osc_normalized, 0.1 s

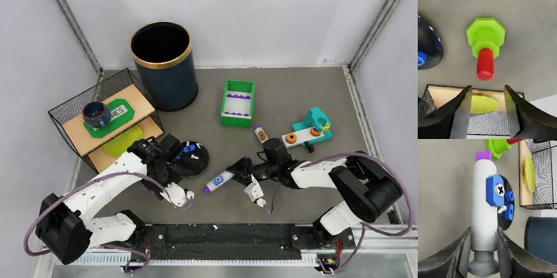R 197 -14 72, -16 93 -34, 45 38 81, 32. L 167 232 109, 2 1 -100, -76 65 -1, 43. Camera -157 31 965, 48 3 -87, 1 -100 -3

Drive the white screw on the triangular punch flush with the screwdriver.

[0.000, 0.000, 0.000, 0.000, 0.000, 0.000, 1.00, 0.001, -0.001, 0.002, 0.000, 0.000, 0.000, -0.01]
